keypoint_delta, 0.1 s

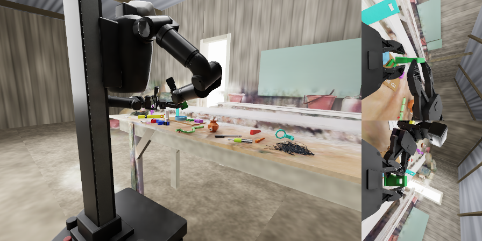R 0 72 1333, 10 4 99, 90 -43 -7, 40. L 7 133 1354, 100 6 5, 3 19 -98, 38. Camera 258, 0 18 98, 100 0 0

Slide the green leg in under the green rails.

R500500500514494499488507501 L505501500500501504500503495
